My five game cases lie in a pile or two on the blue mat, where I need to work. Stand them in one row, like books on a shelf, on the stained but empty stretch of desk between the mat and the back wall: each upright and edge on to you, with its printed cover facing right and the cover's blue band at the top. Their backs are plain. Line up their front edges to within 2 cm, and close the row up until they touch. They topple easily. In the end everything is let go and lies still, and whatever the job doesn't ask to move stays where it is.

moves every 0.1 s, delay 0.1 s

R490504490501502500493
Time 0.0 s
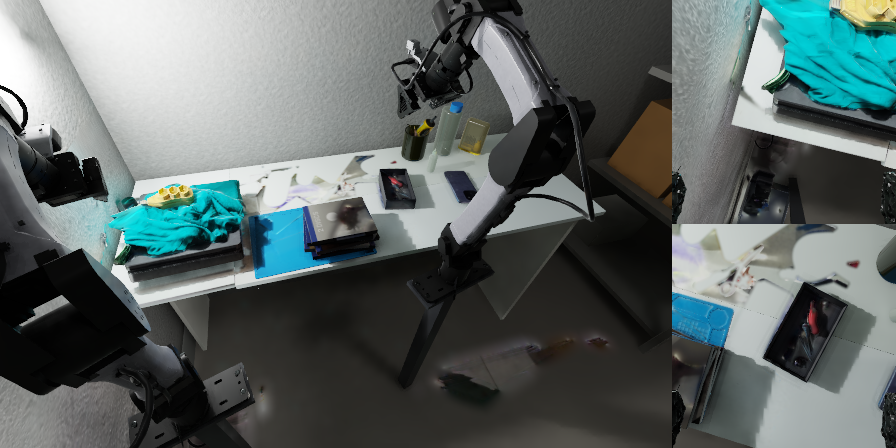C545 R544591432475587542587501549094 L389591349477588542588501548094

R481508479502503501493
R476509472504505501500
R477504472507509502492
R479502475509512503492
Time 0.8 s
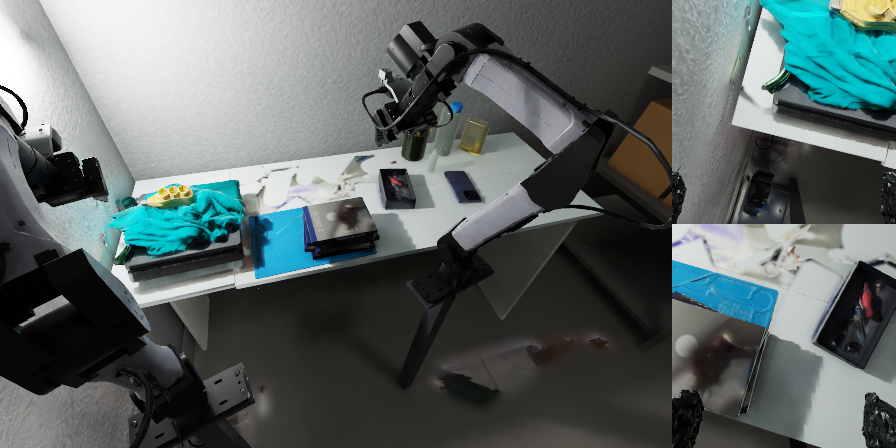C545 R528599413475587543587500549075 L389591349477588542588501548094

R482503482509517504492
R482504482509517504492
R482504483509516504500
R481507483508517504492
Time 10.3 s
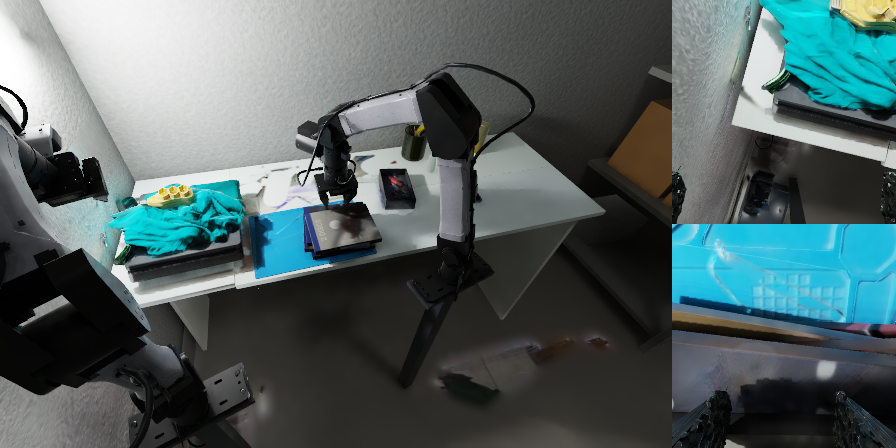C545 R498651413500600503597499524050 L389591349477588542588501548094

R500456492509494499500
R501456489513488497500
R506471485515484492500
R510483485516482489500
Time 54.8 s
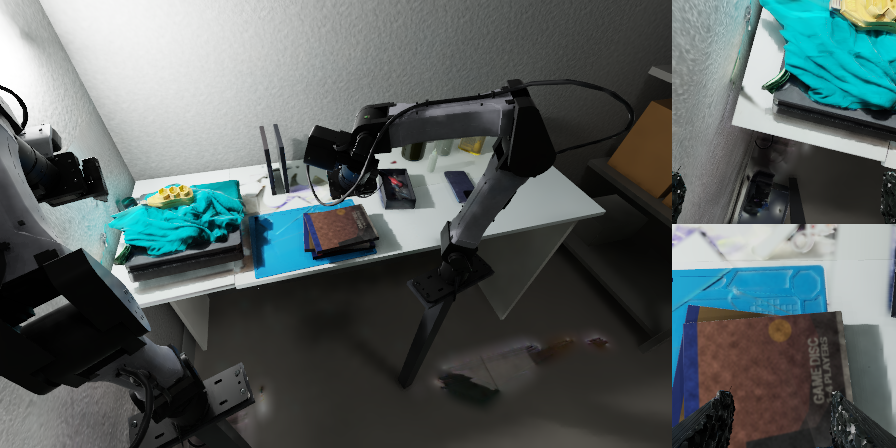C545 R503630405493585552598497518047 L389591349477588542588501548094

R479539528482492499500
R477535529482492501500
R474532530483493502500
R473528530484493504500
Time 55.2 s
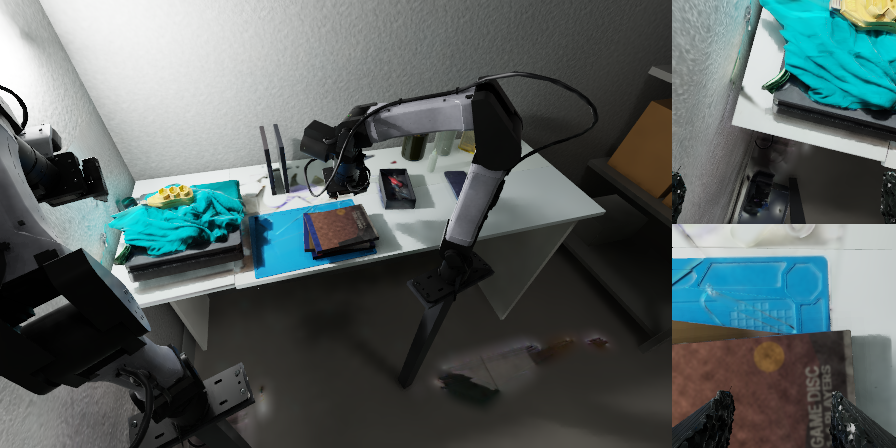C545 R503640414499592539598493519047 L389591349477588542588501548094

R475525526486494505500
R479520519488494505500
R481520512491495506500
R483520508493495506500
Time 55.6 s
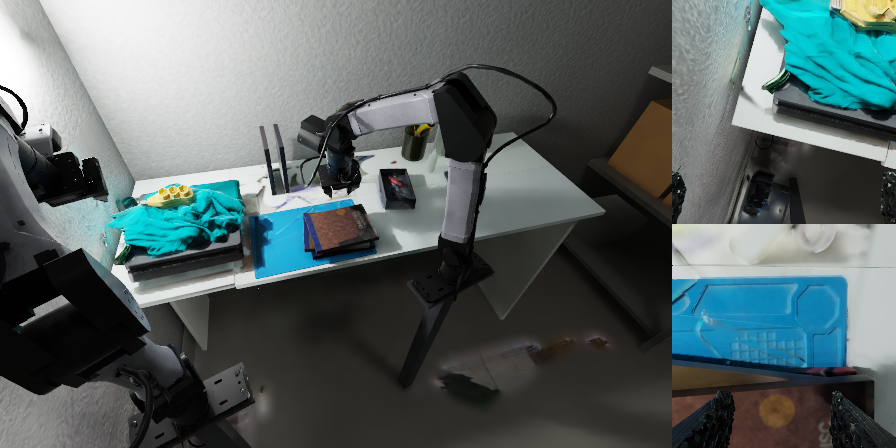C545 R499646422500596528598493521047 L389591349477588542588501548094

R485520507494496505500
R486518507495497505500
R488517505496497505500
R488516504497497506500
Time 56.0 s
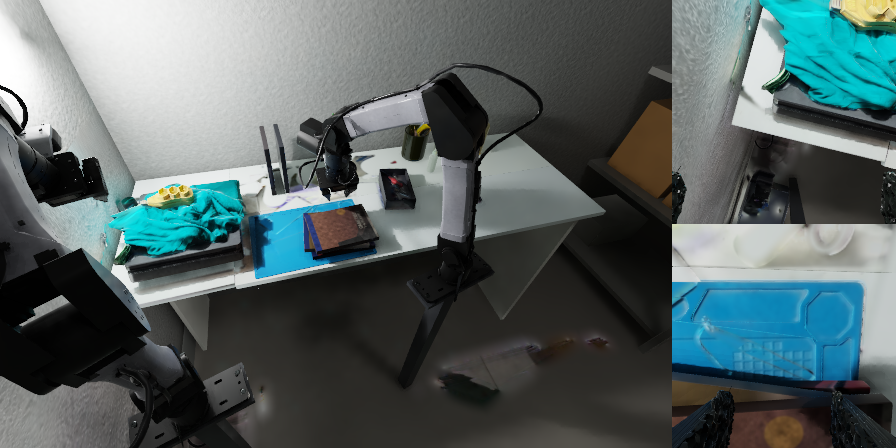C545 R498651423500597525597494523047 L389591349477588542588501548094

R489517503497498506500
R491520502496498504500
R494523500496498503500
R496523499495498503500
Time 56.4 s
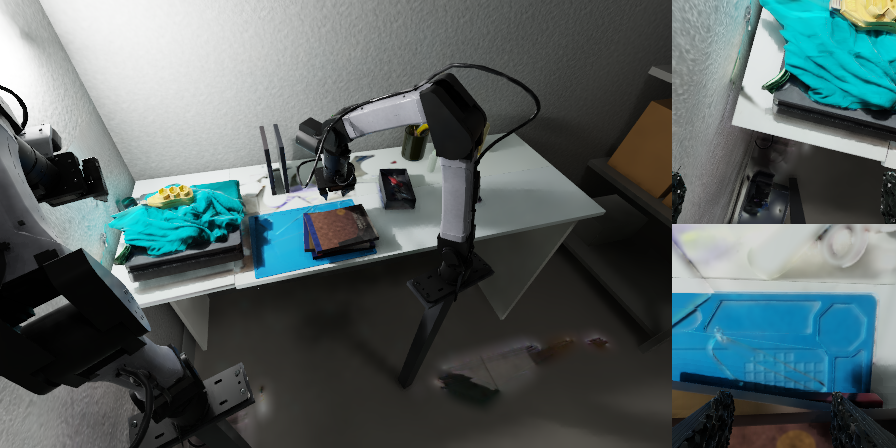C545 R496651424497596526597496524047 L389591349477588542588501548094

R497520499495498503500
R496516499496499503500
R496515499496499503500
R496515498496498502500
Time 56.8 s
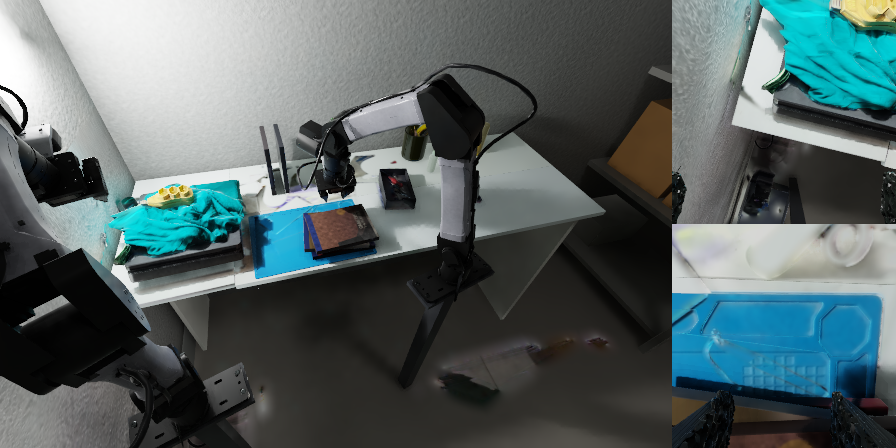C545 R496653425497597526597497524047 L389591349477588542588501548094

R497516498496498502500
R498513498496499502500
R498508499497499502500
R497502500
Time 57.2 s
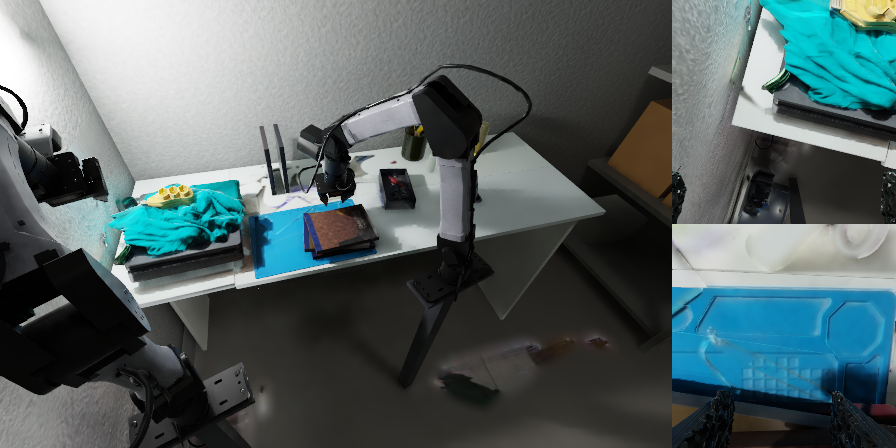C545 R496656424496597523597498524047 L389591349477588542588501548094

R497500500
hold
hold
hold
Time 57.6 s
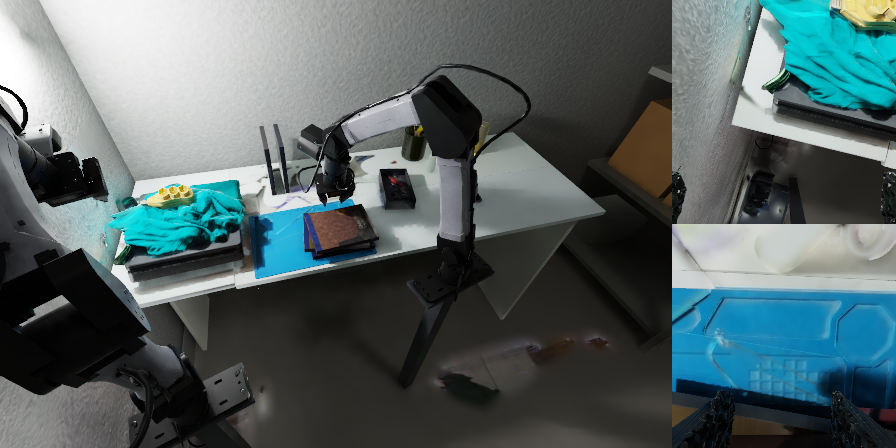C545 R495657424494597522597500525047 L389591349477588542588501548094

hold
R503501491496500498500
R506503482492500497500
R508504473488500496500
R511504466485501495500
R513503462484501494500
R513503460483501494500
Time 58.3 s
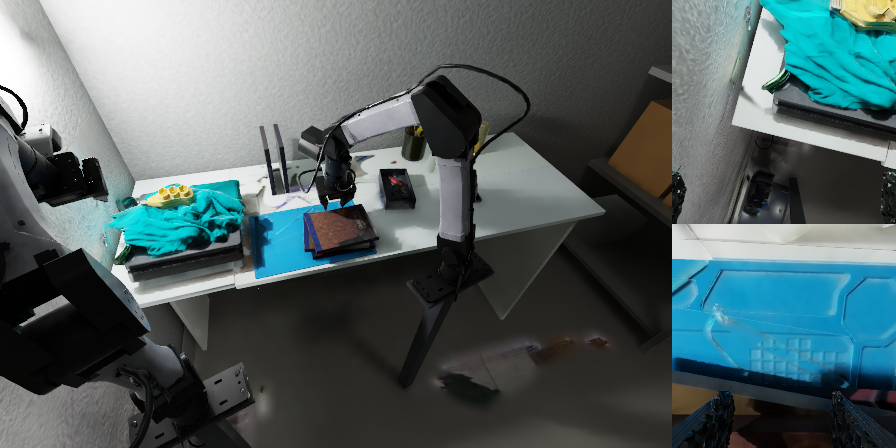C545 R496658420495599514597501526047 L389591349477588542588501548094

R512502466486501494500
R511501472488501495500
R510500479492501495500
R509500483494501495500
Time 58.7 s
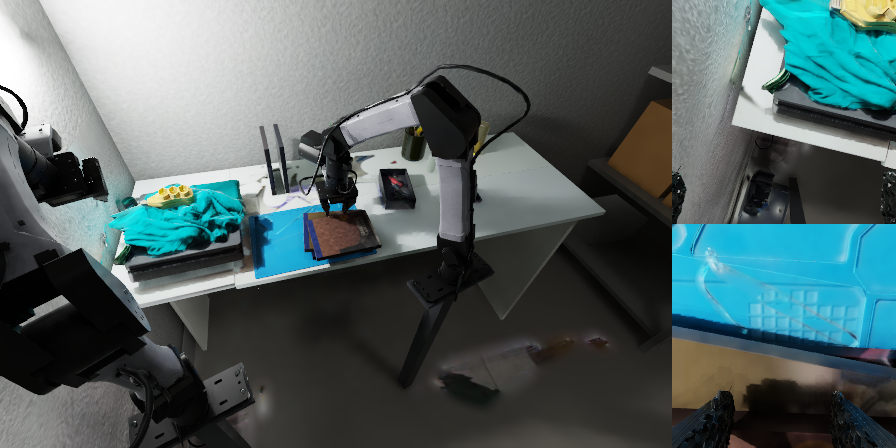C545 R497658414497600505597502526047 L389591349477588542588501548094

R508500485495501496500
R508499487495501496500
R507481489500501497500
R506463492504501498500
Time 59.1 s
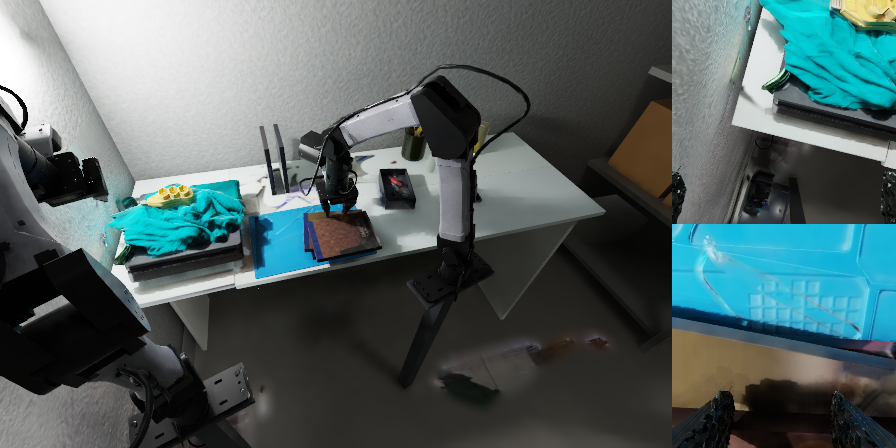C545 R498658413497600503597502526047 L389591349477588542588501548094

R506456488509495496500
R504451487514489496500
R507459484517485493500
R511470484518483491500
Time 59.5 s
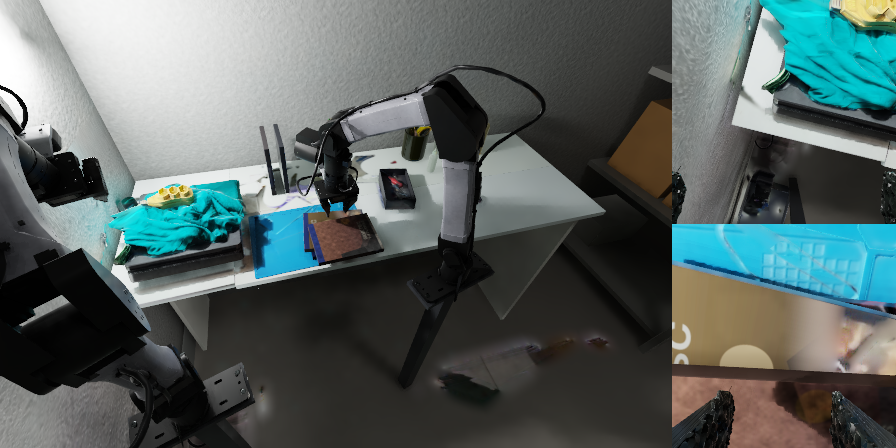C545 R498651407500600507595498532047 L389591349477588542588501548094

R513479486518482490500
R515485487519481489500
R518489487519480488500
R518490487520480488500
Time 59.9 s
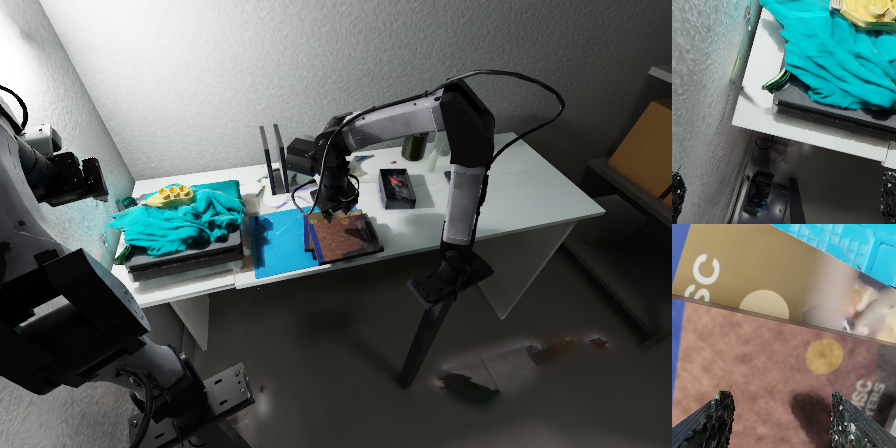C545 R498648399505598521586485549047 L389591349477588542588501548094

R516488488520480490500
R515487489521480491500
R514486490521480491500
R513486491521481491500
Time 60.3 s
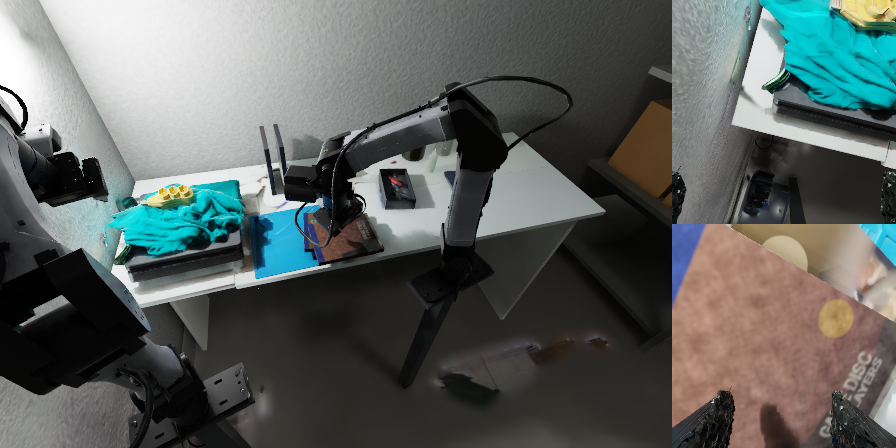C545 R501649391509593536571469564047 L389591349477588542588501548094

R512486491521481491500
R512486491521481491500
R513486491521480491500
R512486491521480491500
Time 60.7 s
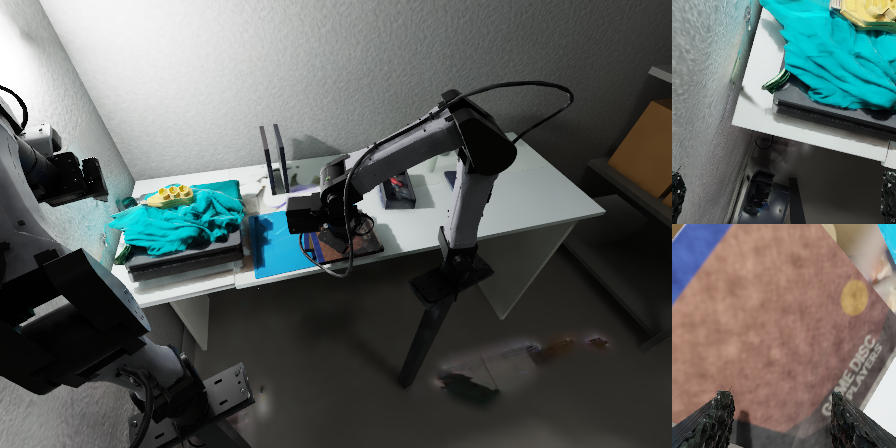C545 R503649384507586550553454571047 L389591349477588542588501548094

R512486491521480491500
R511486491522480491500
R511488492522480490500
R511489492522480489500
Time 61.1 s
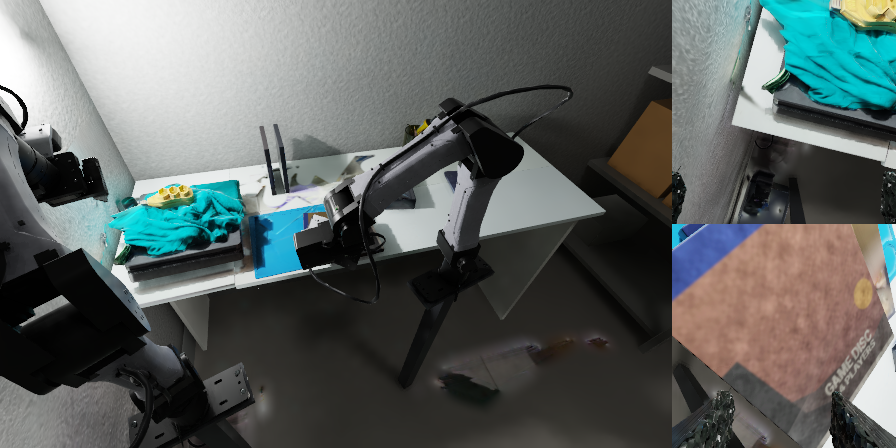C545 R505648377500578563533441574047 L389591349477588542588501548094

R511491492523481489500
R510491492523480490500
R510495496523480491500
R509499500522480492500
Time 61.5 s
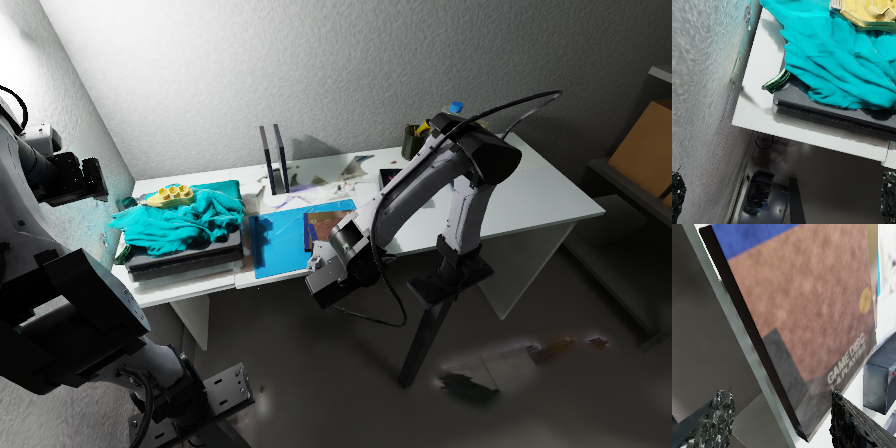C545 R507650370493568573511428569047 L389591349477588542588501548094

R506504505521482492500
R500506506518483494500
R495505505515485497500
R490502506511489500500
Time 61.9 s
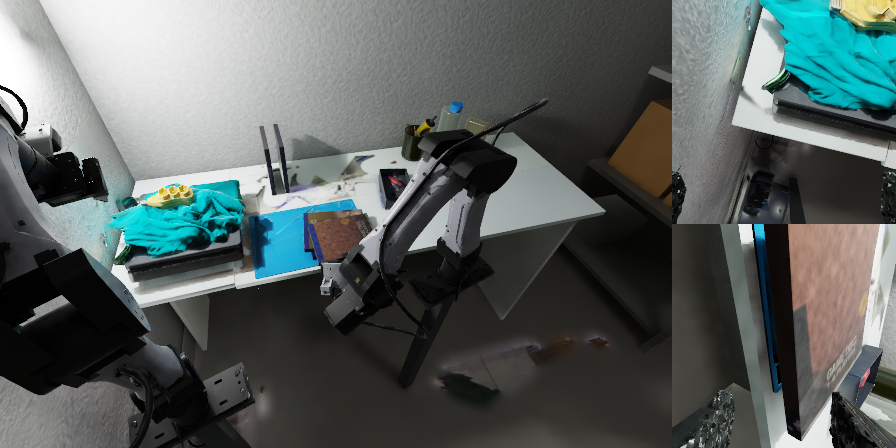C545 R511655370487557581491418556047 L389591349477588542588501548094

R487499506508492502500
R487498507507494502500
R488498508506495502500
R489498510507495502500
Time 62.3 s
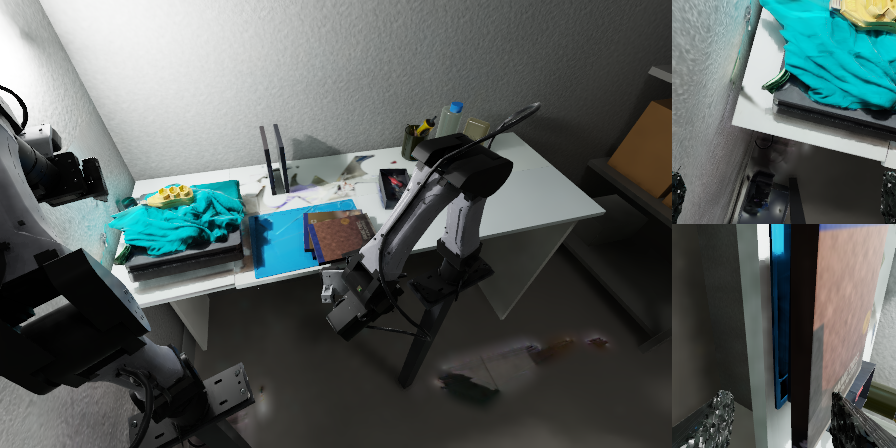C545 R509657369483556581488417554047 L389591349477588542588501548094

R490498511507496502500
R491497510507496501500
R492495508506497501500
R494493507506497502500
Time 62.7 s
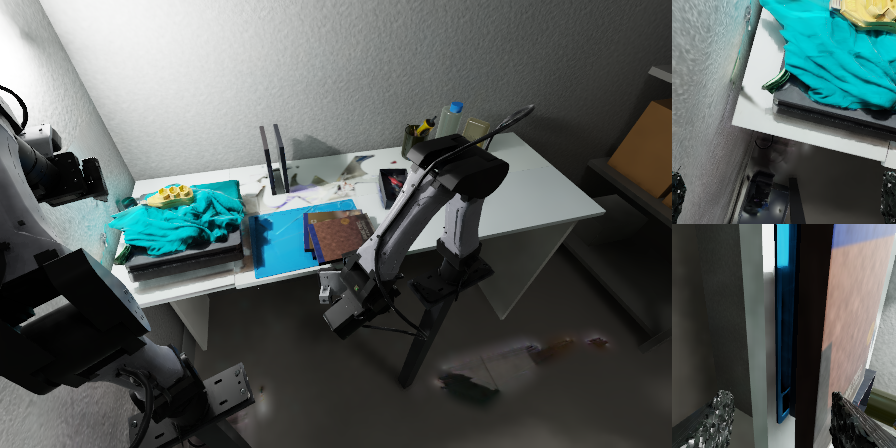C545 R507659371482555581487417554047 L389591349477588542588501548094

R495492506506497502500
R496492506506497502500
R496492507506497502500
R497492506505498501500
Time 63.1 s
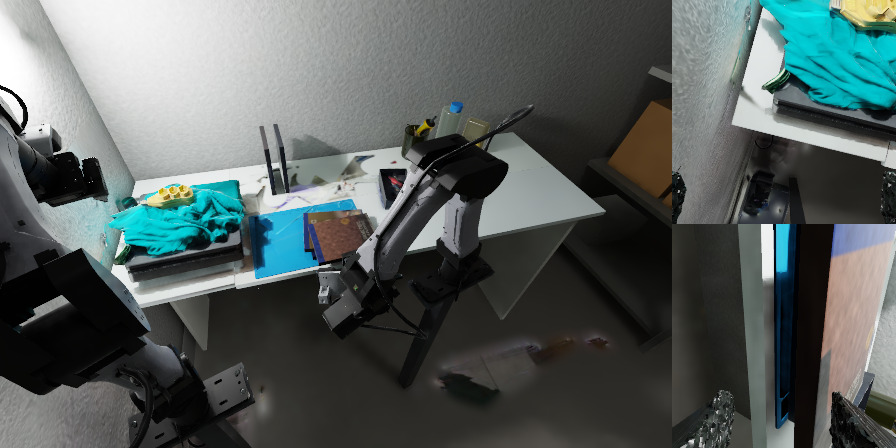C545 R507659371481554582487416552047 L389591349477588542588501548094

R497494504504499501500
R498495502
R499497501
hold
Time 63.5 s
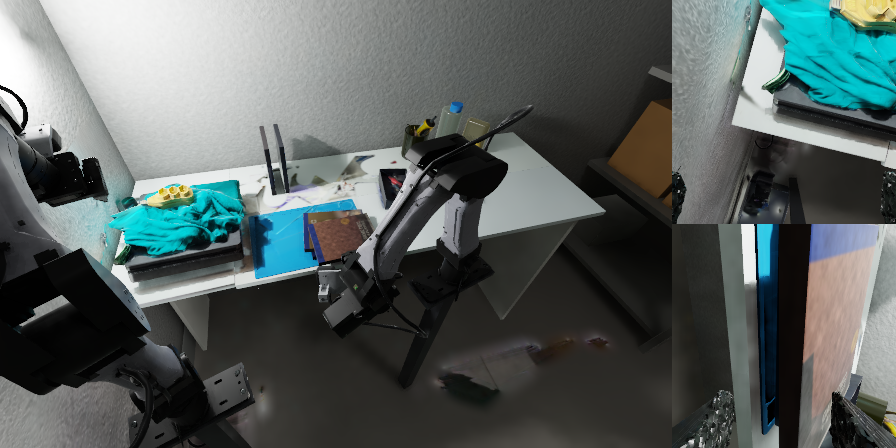C545 R506657372479551584487414549047 L389591349477588542588501548094

hold
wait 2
R494500505
R487500510
R480500513499499500500
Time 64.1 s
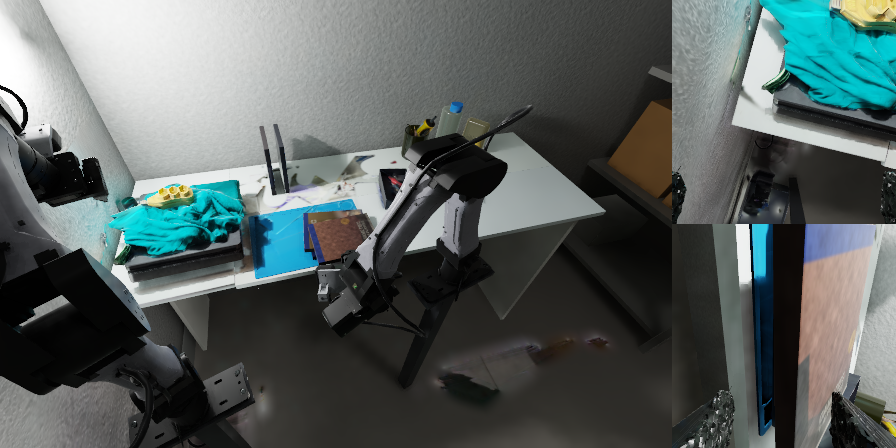C545 R506657374480550584487413548047 L389591349477588542588501548094

R473501511499497502500
R468501509498496503500
R466500508498496504500
R471492504498496505500
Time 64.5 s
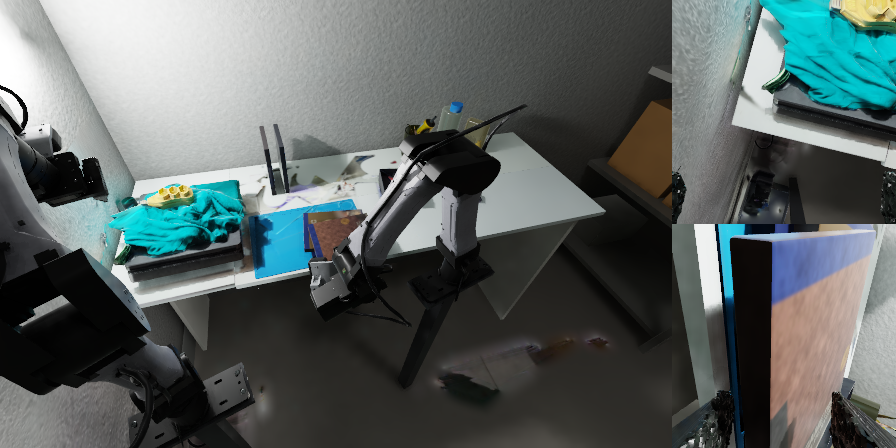C545 R502658380483550585484414548047 L389591349477588542588501548094

R476484500498496505500
R482472498499496505481
R484461498498497506481
R487453500499498506472
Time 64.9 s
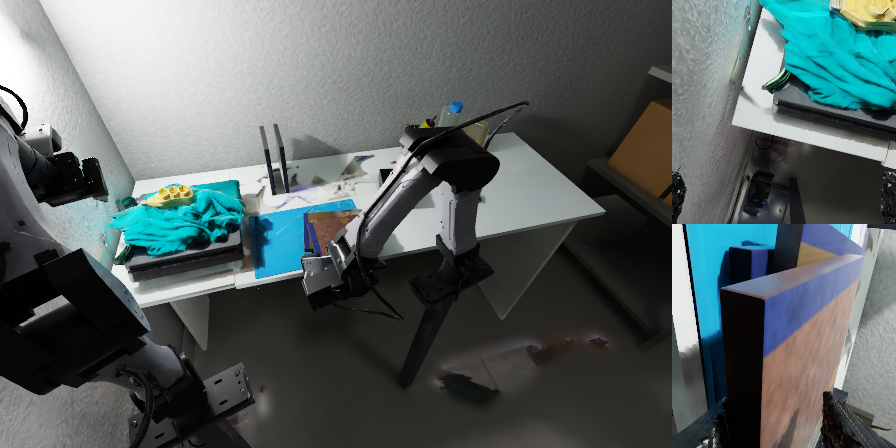C545 R498655381481551584483414548035 L389591349477588542588501548094

R491451503499499504482
R495459503500499502479
R498469501499499500485
R499469500500502506487
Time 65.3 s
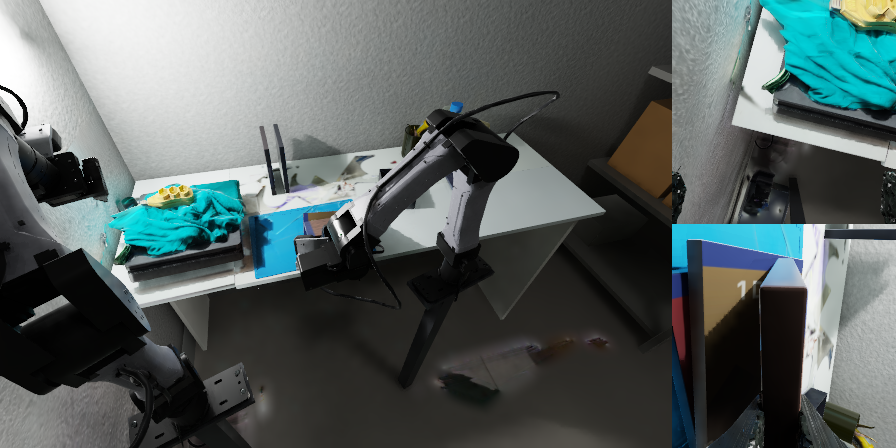C545 R495643382478550584488413548014 L389591349477588542588501548094

R499463500500506515487
R497456502501509524487
R496452505502511529490
R495456510503511531490
